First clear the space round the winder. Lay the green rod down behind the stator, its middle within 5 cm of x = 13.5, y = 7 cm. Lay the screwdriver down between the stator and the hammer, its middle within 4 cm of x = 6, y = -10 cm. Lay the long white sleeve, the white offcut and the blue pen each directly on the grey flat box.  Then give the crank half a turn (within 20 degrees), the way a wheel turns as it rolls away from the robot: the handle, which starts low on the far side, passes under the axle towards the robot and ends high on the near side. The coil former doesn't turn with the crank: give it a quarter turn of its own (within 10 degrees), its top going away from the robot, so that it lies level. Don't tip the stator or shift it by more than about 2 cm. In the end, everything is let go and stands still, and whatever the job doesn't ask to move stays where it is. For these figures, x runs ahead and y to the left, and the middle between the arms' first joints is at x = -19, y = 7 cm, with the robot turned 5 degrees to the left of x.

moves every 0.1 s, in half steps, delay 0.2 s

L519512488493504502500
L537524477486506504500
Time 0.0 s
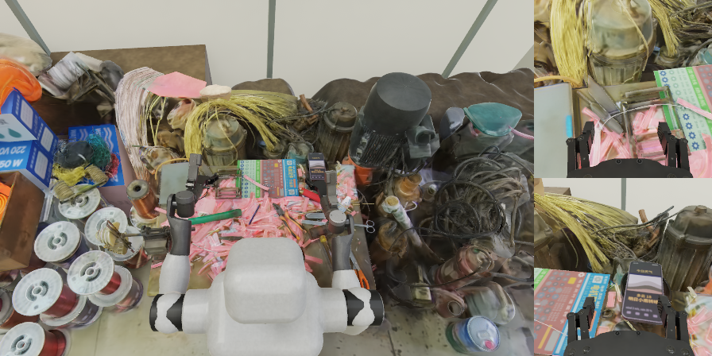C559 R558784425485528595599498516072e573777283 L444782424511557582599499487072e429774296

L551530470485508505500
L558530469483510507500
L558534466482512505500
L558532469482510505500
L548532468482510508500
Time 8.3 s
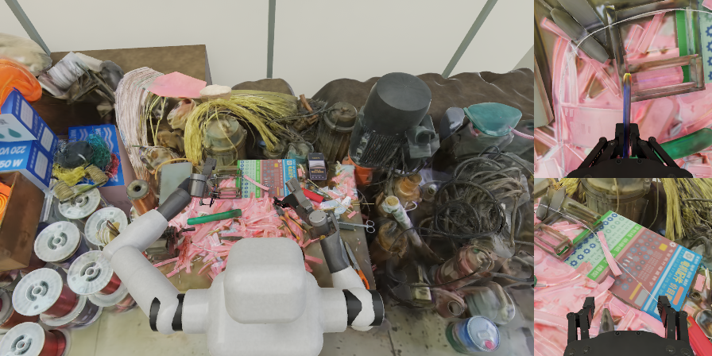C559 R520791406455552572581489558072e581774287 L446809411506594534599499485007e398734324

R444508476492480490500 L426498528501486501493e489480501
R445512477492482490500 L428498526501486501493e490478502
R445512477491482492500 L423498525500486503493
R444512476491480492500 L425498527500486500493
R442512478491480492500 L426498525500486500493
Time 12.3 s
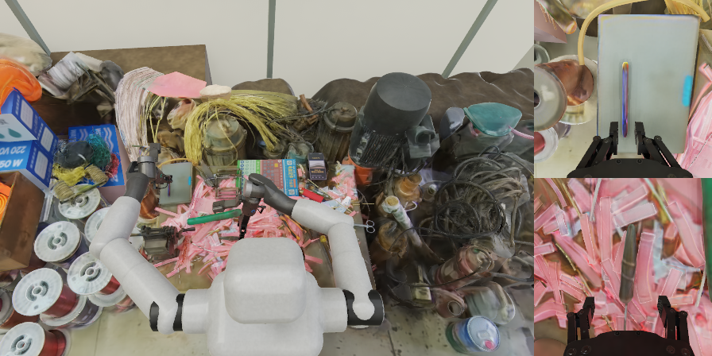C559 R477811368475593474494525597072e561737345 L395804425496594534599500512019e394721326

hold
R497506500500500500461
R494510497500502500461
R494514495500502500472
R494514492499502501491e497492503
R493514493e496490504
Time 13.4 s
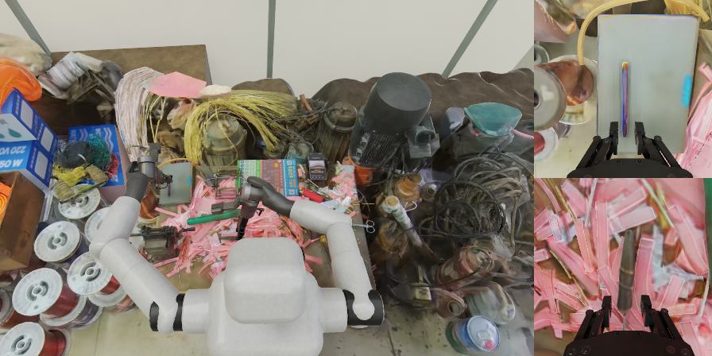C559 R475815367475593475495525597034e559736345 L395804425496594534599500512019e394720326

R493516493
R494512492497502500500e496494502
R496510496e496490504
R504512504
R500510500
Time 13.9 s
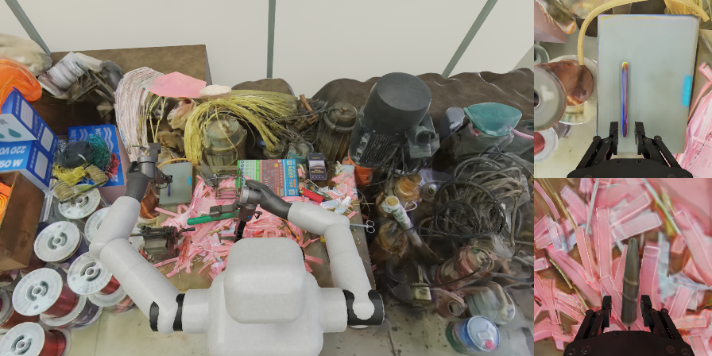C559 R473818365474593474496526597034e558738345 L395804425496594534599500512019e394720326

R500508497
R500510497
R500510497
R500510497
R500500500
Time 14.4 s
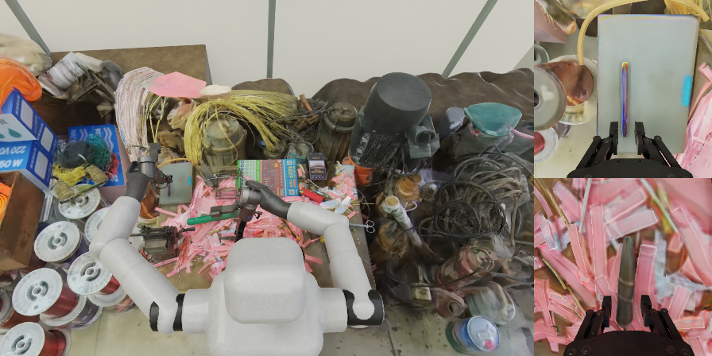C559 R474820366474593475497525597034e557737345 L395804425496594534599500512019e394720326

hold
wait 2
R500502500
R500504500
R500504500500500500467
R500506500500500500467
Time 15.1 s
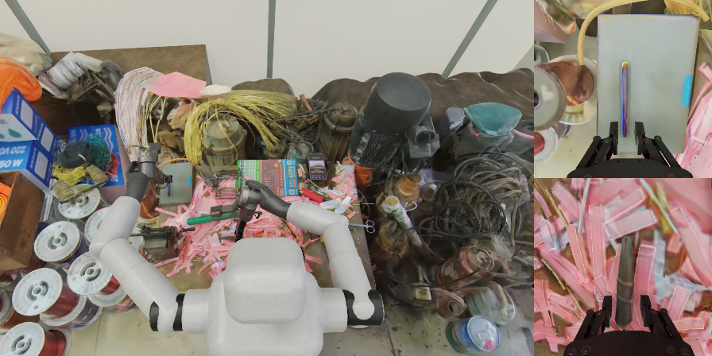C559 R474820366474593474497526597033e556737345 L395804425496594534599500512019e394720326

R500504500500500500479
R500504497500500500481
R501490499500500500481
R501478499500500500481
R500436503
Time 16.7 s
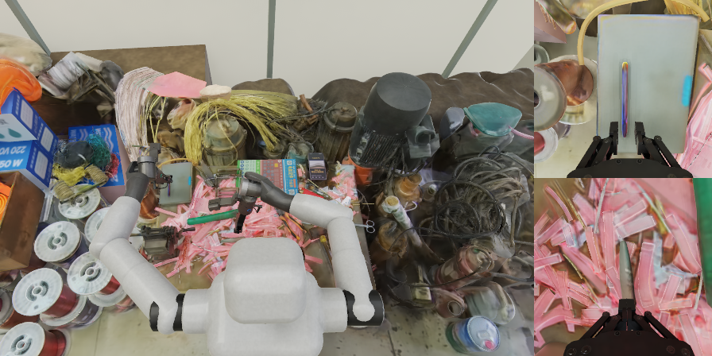C559 R474807367475593475497525597003e559730348 L395804425496594534599500512019e394720326

R500514494507496501508
R501514493507498501500
R501514493507498501500
R501514493507496501500
R500514494507496501500e507498501
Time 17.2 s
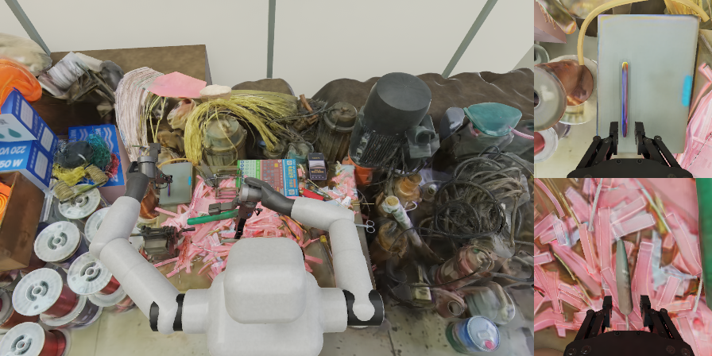C559 R474811367475595481494518598033e561732347 L395804425496594534599500512019e394720326

R500512494507498501500e507496501
R504512498508498500500
R503512497508496500500
R503516494507496501500
R501516493507496501500
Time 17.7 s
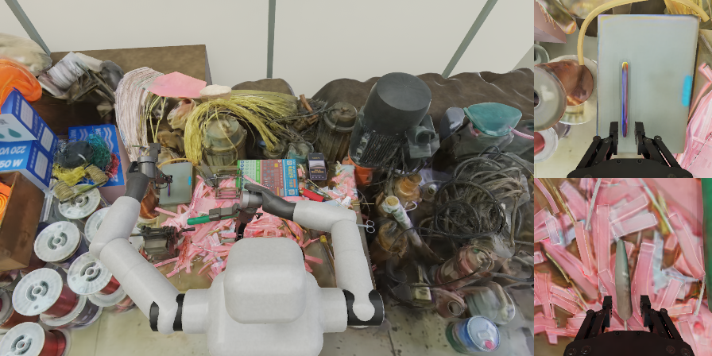C559 R474814366475596487492511599033e563733347 L395804425496594534599500512019e394720326

R501516493507498501500
R500514492507498501500
R501514493507498501500
R501514496508496500500
R503514494506496500500e501498501
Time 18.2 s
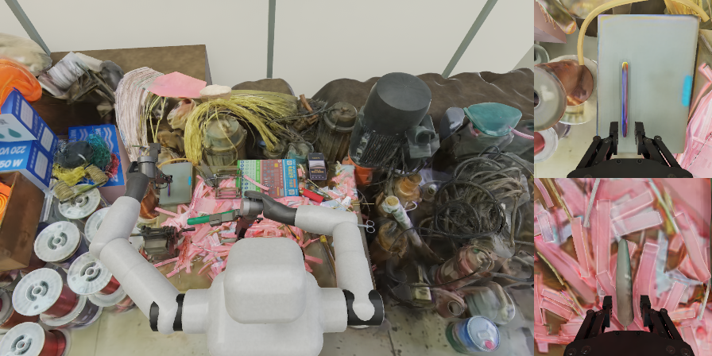C559 R474818365474596493489504599033e565736345 L395804425496594534599500512019e394720326

R500512494
R501510501
R500510503
R500510500
R499508499
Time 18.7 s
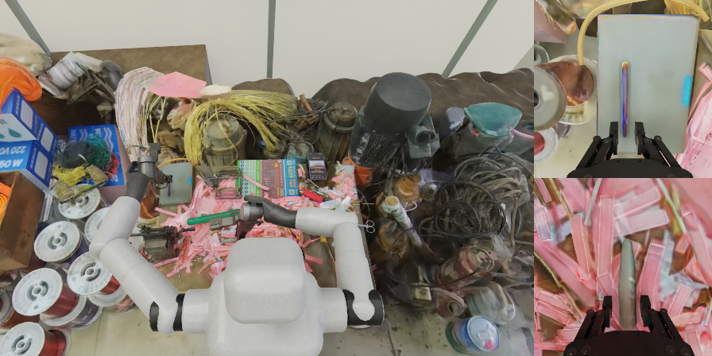C559 R475821364474597496487501599033e565736345 L395804425496594534599500512019e394720326

R500508500
R500508500
R500500500
hold
hold
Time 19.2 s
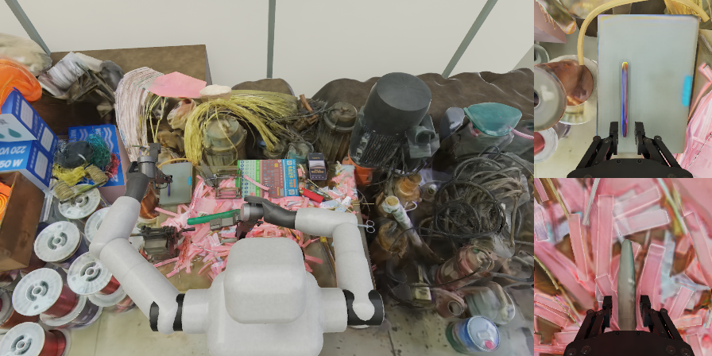C559 R475822364474597496487501599033e565737345 L395804425496594534599500512019e394720326

hold
R500502500
R500504500
R500504500500500500468
R500506500500500500468
R500504500500500500479
R500502500500500500480
R500490500500500500480
R500476500500500500480
R499436504
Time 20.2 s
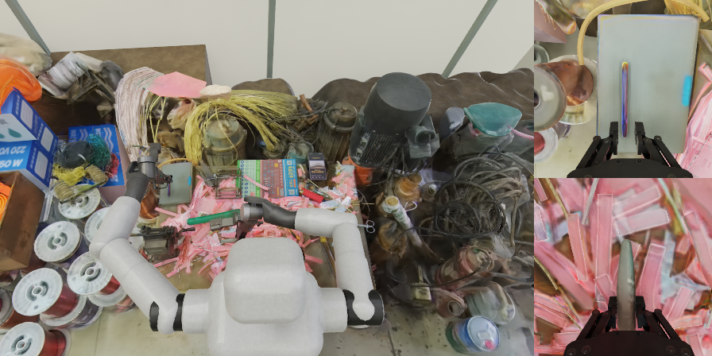C559 R475822364474597496487501599021e565736345 L395804425496594534599500512019e394720326

R498402511
R495428512
R496472507
hold
hold
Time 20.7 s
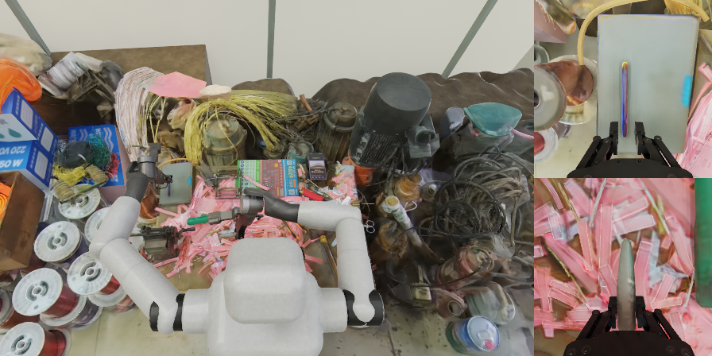C559 R475809365474597496487500599021e567730348 L395804425496594534599500512019e394720326

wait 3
R519486506501486501490 L511500494500504500506
R540476512502472504490 L521500486500508500506
R559470524504466504490 L529500480500512500506
R563468522504464501490 L531502477499516501500
R565470521504464501490 L533502476499518501500
R565472521504462504490 L536502475497518500500
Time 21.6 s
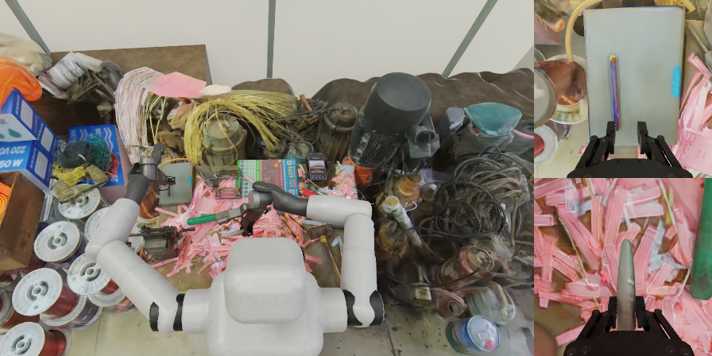C559 R483804367473596491468499595021e574722349 L400804423498594534600500505026e392720324

R567478515503462503490 L533502476497516500505
R567482512504464501490 L533500476499516501505
R568486508503462503490 L533500476499518501505e490482491
R571488505503462503490 L534502477499518501500e491480495
R572494503504464504490 L530498479499518501500
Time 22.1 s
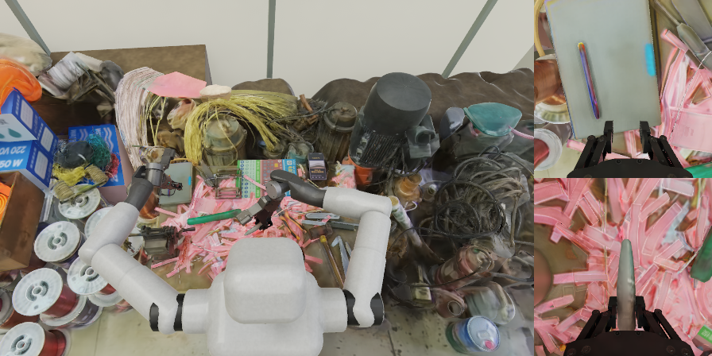C559 R499798370474595485437495578021e585712347 L408804417503594533600500490031e389719320

R571498499504464504490 L531498477500518500500
R572500495503464503490e532468486 L531500477499516501505
R571500496503464503490e528466487 L533502478499516501505
R574500499503464503490 L534500477499518501506
R573500496503464503490 L533500476499518501500
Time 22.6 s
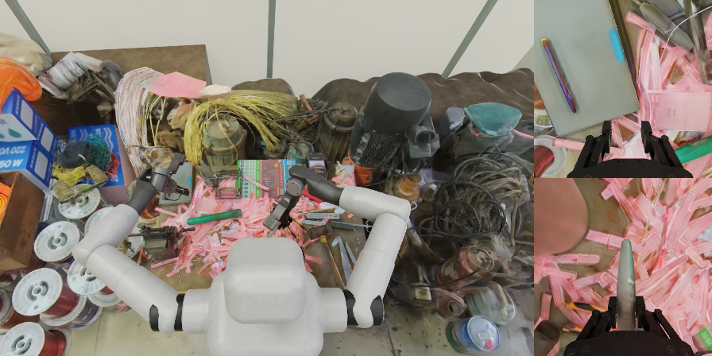C559 R517797370477595479415491551021e595707343 L417804412507595531597501475035e388716319

R572500498503464503490 L533500476499518501500
R571500496503464503490e522478485 L531500477500518500500
R571500496503464503490e519474485 L530500479499518499500e497482500
R574500499503464503490 L529500480499516501500e500480503
R568502494503464503490 L525498485500516503506
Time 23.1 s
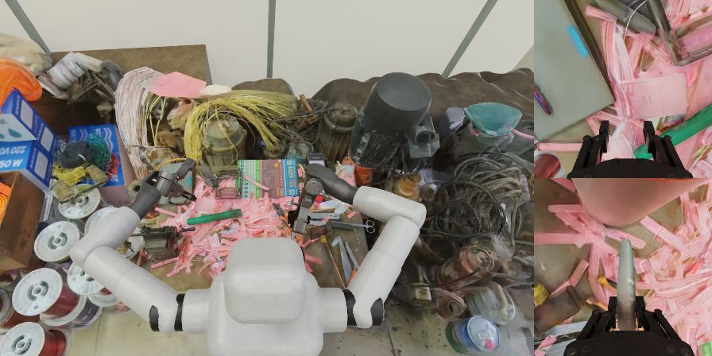C559 R535797368482595474403487519021e602703339 L425804406512595529592501460040e387715317

R563502490503464503490 L529498483499518501506
R555508472502466504490 L525500485499516501505
R550512456502472504490 L522500485499516501500
R535512456500480503490e527502473 L518500489500512500500
R516514450499490501490e524500476 L515500492500510500500
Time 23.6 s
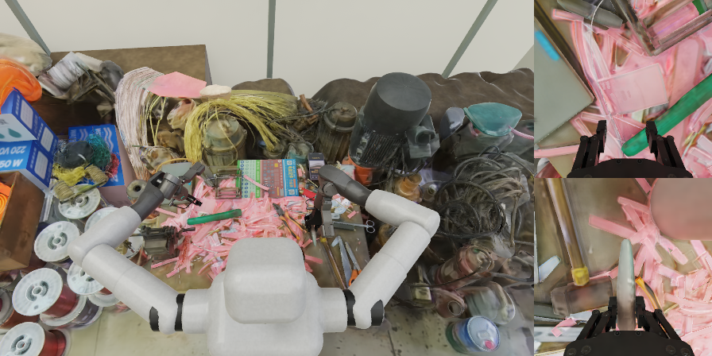C559 R552798365489595472402485486021e609702333 L431804402515595526585502448046e386712318

R510518439 L515500492500512500500
R508522432 L514500491500512500500
R502522429 L518502489499514501500e503484508
R498522428 L519502488499516501500e505482510
R496522427 L521500489499518501500
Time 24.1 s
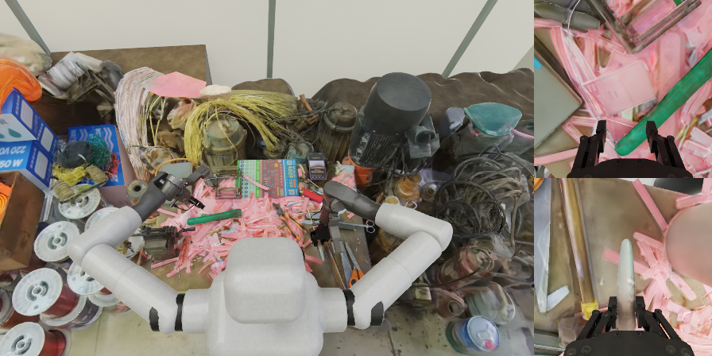C559 R557802351490595472403484480021e616704325 L435804399517595524579501439046e387711318

R498522425 L518502489499516501500
R496528429 L518504489500516500505
R495534431 L518504489500518500505
R496548442 L518504489499518501500
R497558452 L517502491499518501500
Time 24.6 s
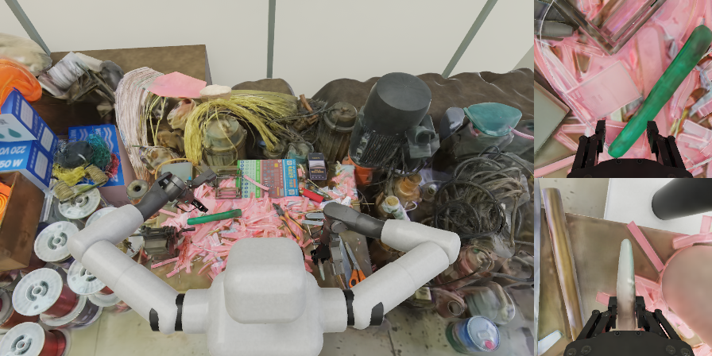C559 R556808335490595472403484480021e621707318 L439804396520596521570501428049e388708320

R498552466 L517502491500518500500
R497542476 L515504492500516500500
R499532489 L514504491499516501500
R501526493 L512504492499518501500
R500514497499500501514 L511504494499518501500
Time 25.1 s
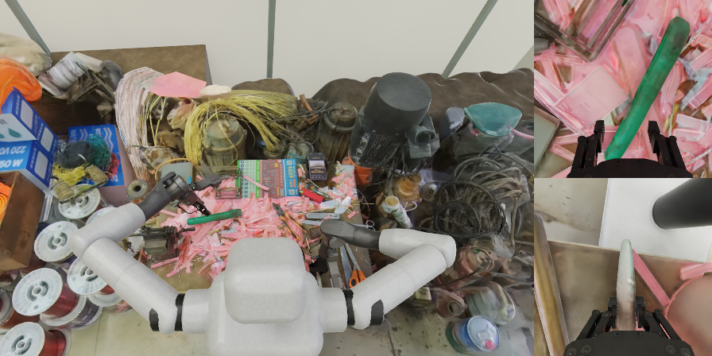C559 R556820326490595471403484480021e621712317 L443805394523596517558501418051e389707321

R500504497499500501513 L510504495499516501500
R501500499500500500511 L508504497500516500500
R501498499 L508504497501518501500
R503474500 L507504495500516503500
R506452500 L508504494499516501500
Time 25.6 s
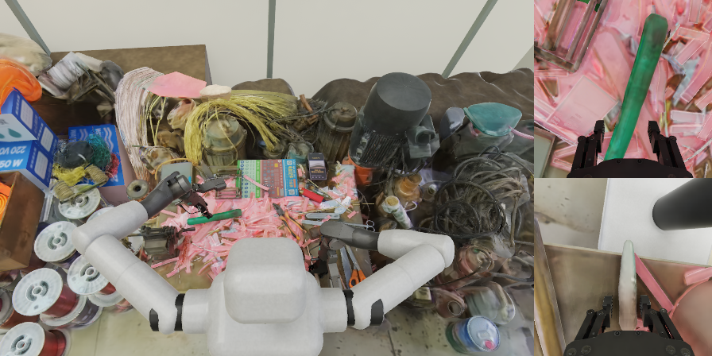C559 R556822326489595471404483480032e621713317 L446806392525596513544500410051e390705323

R511438512 L506504497499514501500
R515434522 L504502498499512501500
R517436529e515482471 L503502500500510500500
R512456522e510490480 L501502501500508500500
R511464521 L500502500499506501500
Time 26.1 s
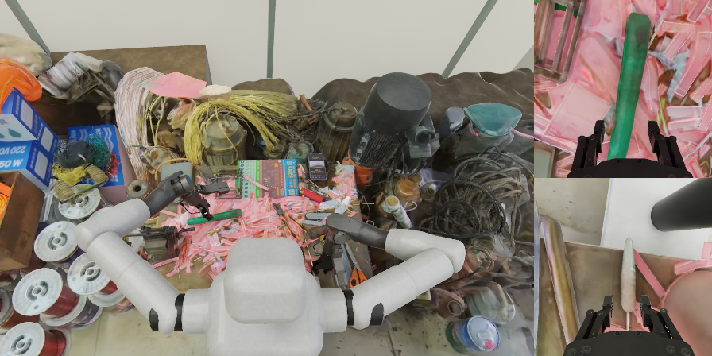C559 R559809327490595470403483480032e624708313 L448807390525596509533500405051e392704325

R512466519 L503500500501506501500
R511470521
R511476518 L503502500500504500500
R509480514
R508484512 L499502501499504501500
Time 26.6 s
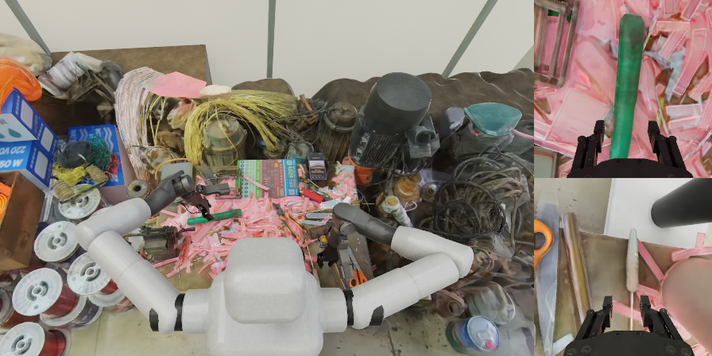C559 R562800331489595471404483480032e626705309 L448807390525596507528500404051e393704326

R506486511 L500500500
R506488511e499482504
R506488511e497478506 L501500501501502501500
R508488510
R503492506
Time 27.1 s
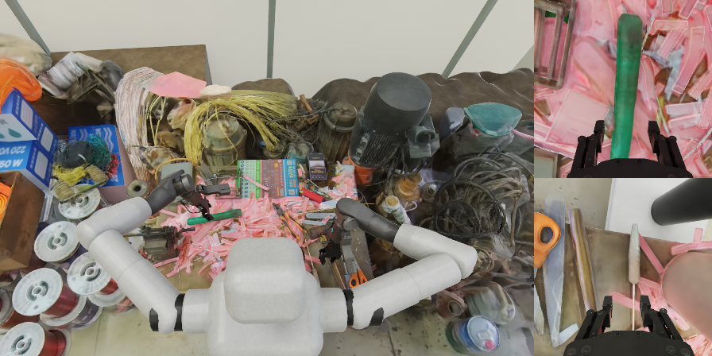C559 R563796334489595471404483480032e626703308 L448807390525597506526500403051e393704326

R503498503
hold
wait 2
L504520501
L511540502
L513554501
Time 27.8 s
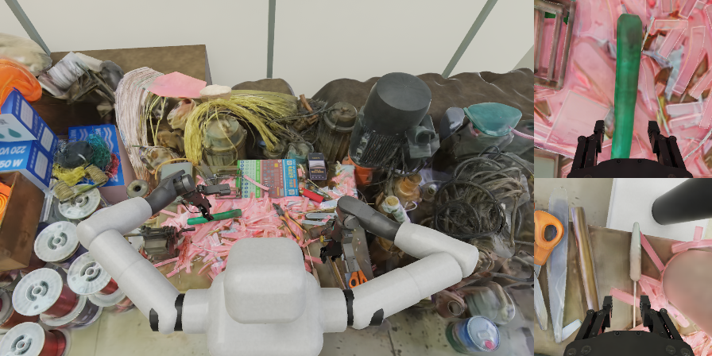C559 R564795335489595471404483480032e626701308 L448808390525597507525500403051e394704327

L514556502
L511544502
L510532501
L506522503
L504520501
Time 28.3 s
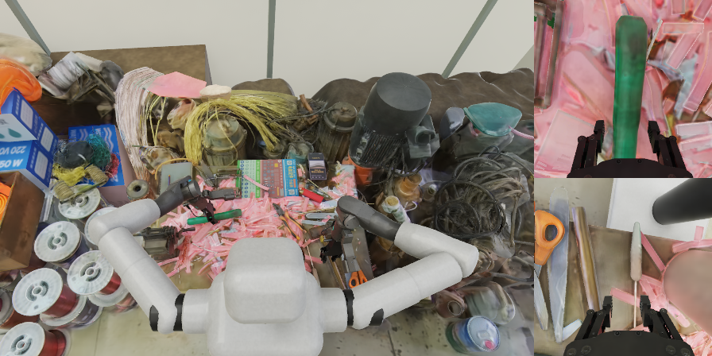C559 R564795335489595471403483480032e626701308 L451819391524597507525500403051e397709331

L501512501499500499460
L501504501499500499460
L500500500500500500461
L500500500500500500465
L500500500500500500465
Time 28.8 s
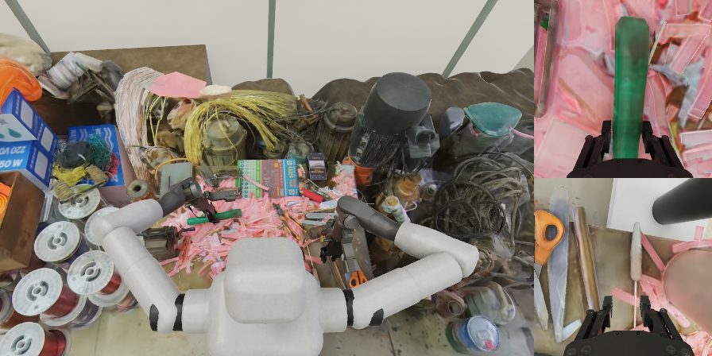C559 R564795335489595471403483480032e626701308 L452822391525597506525500403035e399711332

L500500500500500500465
L500492500
L500482500
L500462500
L500448503
L500434506e481478483
L500426506e478478480
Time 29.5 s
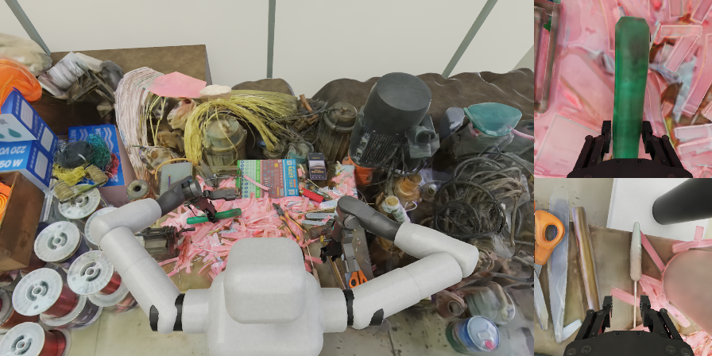C559 R564795335489595471403483480032e626701308 L452817390525597506525499403035e398709331

L503450506
L504480504
hold
hold
hold
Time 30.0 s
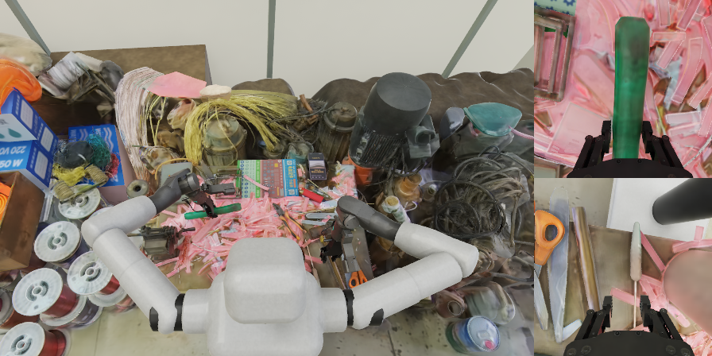C559 R564795335489595471403483480032e626701308 L452807391525597506524500403035e395706329

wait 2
L524498497500506492490
L548498492498514485490
L563500484495518482490
L567502480495518482490
L558504480497496489490
L547504481497476497490
